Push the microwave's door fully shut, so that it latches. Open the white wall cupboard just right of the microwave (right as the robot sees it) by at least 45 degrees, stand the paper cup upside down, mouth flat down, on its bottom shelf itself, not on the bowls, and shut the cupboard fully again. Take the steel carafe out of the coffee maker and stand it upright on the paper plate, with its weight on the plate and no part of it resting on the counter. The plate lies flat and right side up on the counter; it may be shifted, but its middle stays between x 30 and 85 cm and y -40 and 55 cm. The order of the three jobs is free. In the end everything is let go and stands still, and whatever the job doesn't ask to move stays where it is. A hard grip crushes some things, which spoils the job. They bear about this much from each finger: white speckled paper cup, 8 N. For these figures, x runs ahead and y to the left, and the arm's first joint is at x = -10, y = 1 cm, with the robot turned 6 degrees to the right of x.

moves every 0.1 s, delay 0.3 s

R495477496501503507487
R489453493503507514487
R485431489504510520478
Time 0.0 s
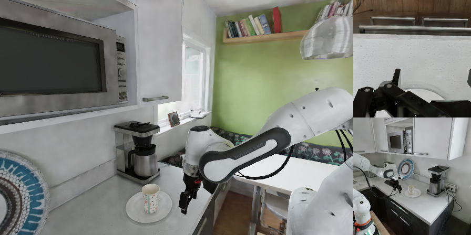C511 R515628409493599511451506413087e622523353

R483418484505511523488
R485414480505512524476
R486416479504512524486
R487419479503512524475
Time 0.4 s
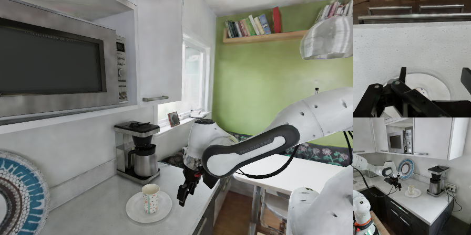C511 R511617409482597515445503416067e627525349

R486421481503512524484
R484422482503512524475
R483422483503512524482
R479424486502512523478
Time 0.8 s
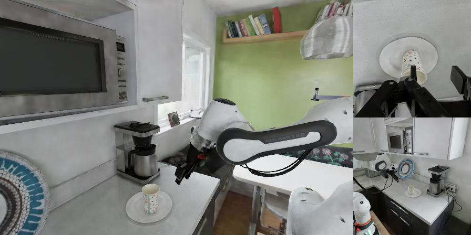C511 R505589404460588525436492424040e641533341

R477426489501512521487
R472429493500512520480
R467431495499512519490
R460434497497512518491
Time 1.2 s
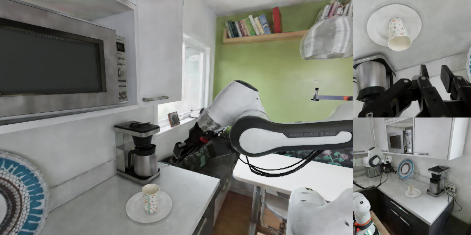C511 R500568399445577532432480430015e646538336

R454436498495511516500
R447439500493510515500
R441441501492509514500
R436443503490509514500
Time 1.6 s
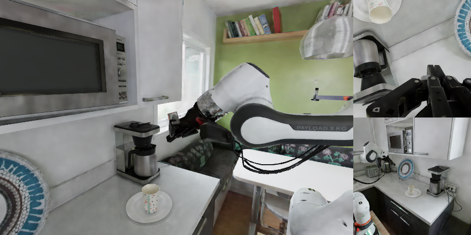C511 R492548396435565539429467438000e642538332

R432444504489508513500
R430444504488508513500
R429444504488508513500
R431448506489507513500
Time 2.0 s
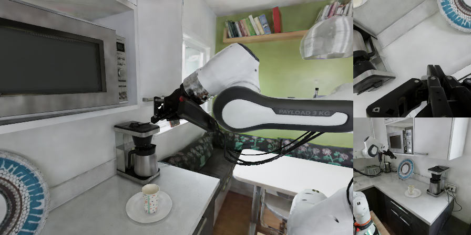C511 R476529396429556543430451448000e628532332

R433451508490506511500
R440464515493504508500
R446475520496503505500
R461484518497502503500
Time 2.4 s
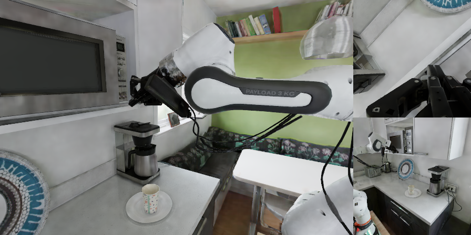C511 R460517396426552542433439458000e614527336

R467489517
R471490515
R476490512
R477491511
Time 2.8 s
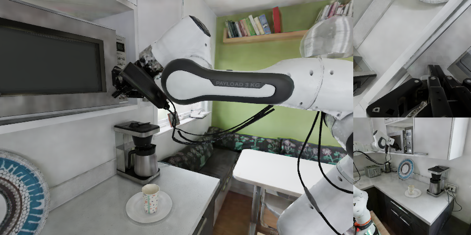C511 R446512400425551542434435462000e602523343

R480492511
R482492510
R487493509
R488493508
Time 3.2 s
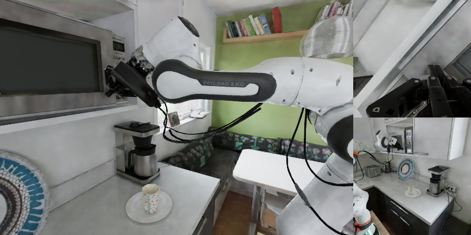C511 R440511403425551542435434463000e596522349

R487493508
R485493509
R483493510
R482493510
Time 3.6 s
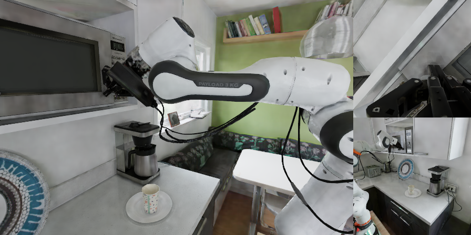C511 R438511404425551543434434463000e594522351

R484493509
R487493508
R491493506
R491493506
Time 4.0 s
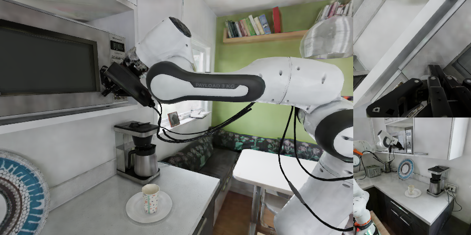C511 R436511405426551543434435463000e593522353

R491493506
R491493506
R491493506
R491493506
R506494504
R520496503
R529497501
R542500501
R550503500500501502500
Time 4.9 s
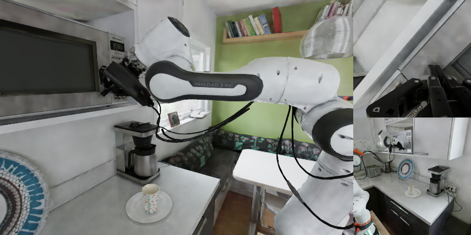C511 R436511406425551543434434464000e593522353

R547504500
R546505510497504504514
R544507520494505507507
R537508523493505507500
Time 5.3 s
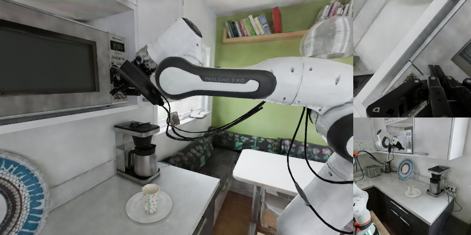C511 R446511407425551542435433465000e600522347

R534508529491506508504
R531508532489506509508
R529507534488506510505
R529507536488507510507
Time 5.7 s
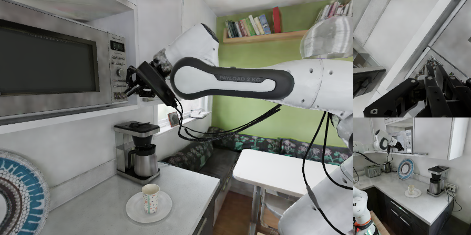C511 R456511413424549543437427472008e606523343

R528506536488507510508
R528506534488507510506
R527505534487507511508
R527505533487507511508
